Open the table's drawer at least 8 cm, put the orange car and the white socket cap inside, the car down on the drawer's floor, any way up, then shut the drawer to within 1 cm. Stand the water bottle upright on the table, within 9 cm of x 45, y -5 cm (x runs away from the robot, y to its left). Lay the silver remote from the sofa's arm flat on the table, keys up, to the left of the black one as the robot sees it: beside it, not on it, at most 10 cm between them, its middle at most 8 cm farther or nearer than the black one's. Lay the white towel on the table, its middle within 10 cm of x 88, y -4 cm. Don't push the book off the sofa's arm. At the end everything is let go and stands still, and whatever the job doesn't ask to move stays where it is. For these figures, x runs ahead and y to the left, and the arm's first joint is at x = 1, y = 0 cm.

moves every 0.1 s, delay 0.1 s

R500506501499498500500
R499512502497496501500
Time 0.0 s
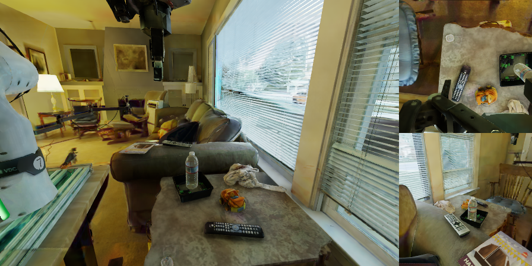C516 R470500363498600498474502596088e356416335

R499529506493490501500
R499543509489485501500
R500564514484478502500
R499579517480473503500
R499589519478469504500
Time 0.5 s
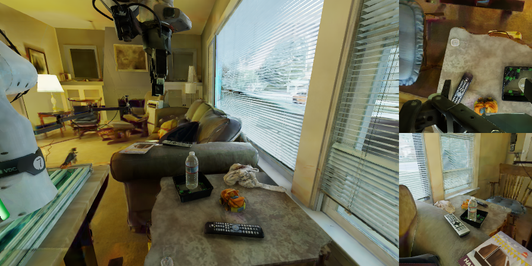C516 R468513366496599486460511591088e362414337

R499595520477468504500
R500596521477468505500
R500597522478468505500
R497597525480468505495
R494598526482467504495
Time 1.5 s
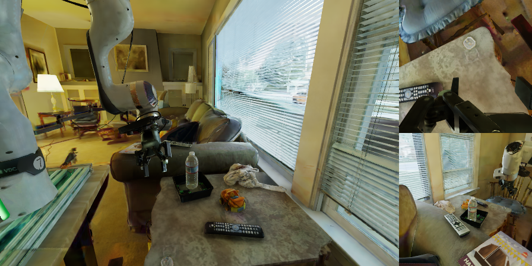C516 R459581378524580446408536513066e417424364

R464593523502465503479
R463592522504466504465
R463591521504467504472
R474587517503476503478
R485583513503485502488
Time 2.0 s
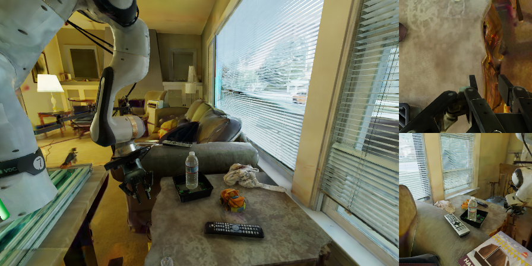C516 R444613385543583463410533470028e433446382

R498571510502492501500
R505561507501497500500
R508544505
R508531505
R506517505
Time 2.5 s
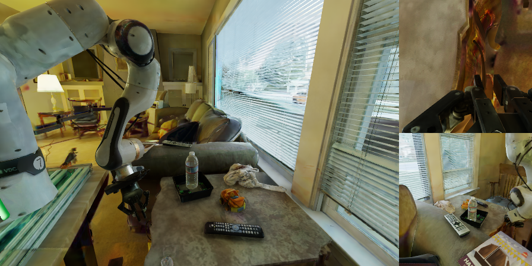C516 R441636387543584468413530462021e440468392

R506508504
R505502503501499497500
R505500503501499497500
R505499502501499497500
R505500502
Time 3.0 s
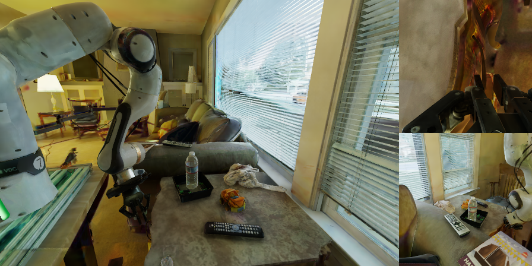C516 R441639387543584468413530462021e441472393

R504500502
R502500501
hold
hold
hold
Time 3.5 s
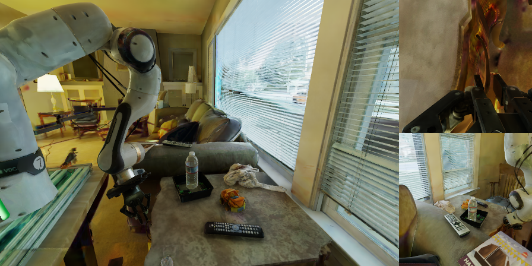C516 R442639388545583469414532461021e440472393

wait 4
R500501500
R501502500
R501504500
R502507500500501501500
R501510500
R501512500
R500514500
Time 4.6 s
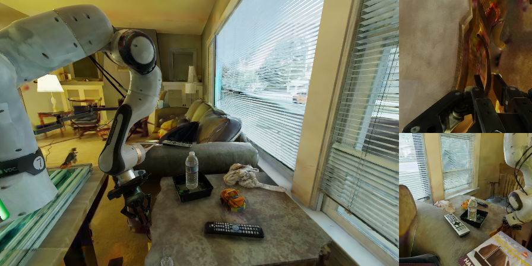C516 R443640388545583468414533462021e440473394

R499515500
R499515500
R499515500
R499514500
R500513500
